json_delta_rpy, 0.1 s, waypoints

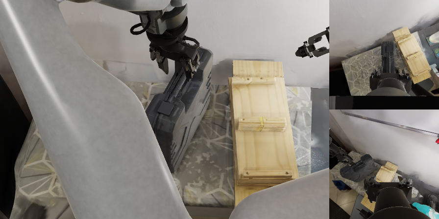R 412 -206 359, 53 10 -84, 15 -99 -2, 89. L 513 41 258, 12 -13 -98, -69 -73 1, 52. Camera -49 230 994, 54 -15 -83, -31 -95 -4

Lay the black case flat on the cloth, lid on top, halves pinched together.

{"left": {"position": {"x": 2.5, "y": -0.3, "z": -23.1}, "rotation": {"roll": 0.2, "pitch": 0.2, "yaw": -0.1}, "grip": 0.49}}
